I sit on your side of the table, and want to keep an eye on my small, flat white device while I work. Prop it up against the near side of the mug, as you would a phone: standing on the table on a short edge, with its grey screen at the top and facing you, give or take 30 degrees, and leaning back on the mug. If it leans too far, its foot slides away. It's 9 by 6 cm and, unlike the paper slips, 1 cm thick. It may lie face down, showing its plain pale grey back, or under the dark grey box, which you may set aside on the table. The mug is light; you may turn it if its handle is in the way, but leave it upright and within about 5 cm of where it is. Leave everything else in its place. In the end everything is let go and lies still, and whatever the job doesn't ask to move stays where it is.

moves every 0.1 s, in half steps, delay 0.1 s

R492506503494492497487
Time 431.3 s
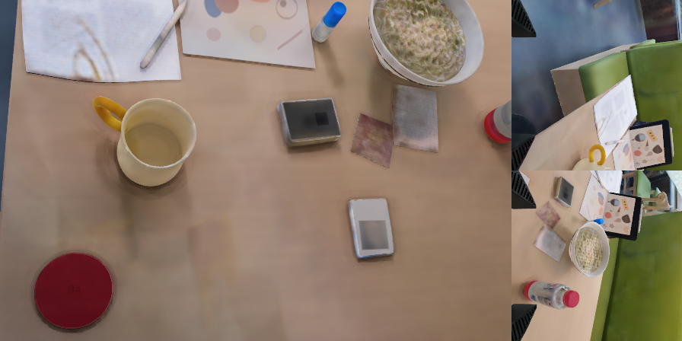C566 R661610301464557574590501543108e653622203 L436647280524557579596497472108e480628174

R487510506487486494487
R470524514470468488489
R456534520459454481494e628386525
R451540525451446478500e636358553
R454544520448446477500
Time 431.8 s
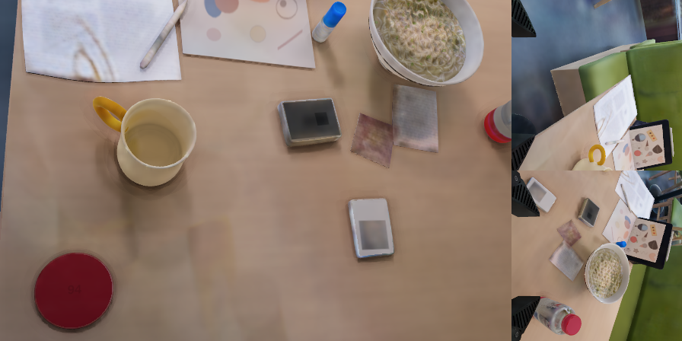C566 R653616305454577544574506567094e670605211 L436647280524557579596497472108e480628174

R442554522448446475500
R430564523450446474500
R422572518457454478500e533374639
R421574514465464480500e509372632
R432568505480482485500
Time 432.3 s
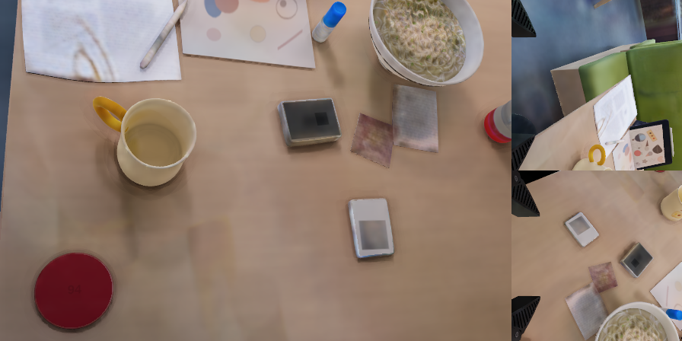C566 R634632311462592492543525587094e685576237 L436647280524557579596497472108e480628174

R447558499492498489500
R453552492501510496500
R454550490506516499500
R457546481508522503500
R459542479510526503500
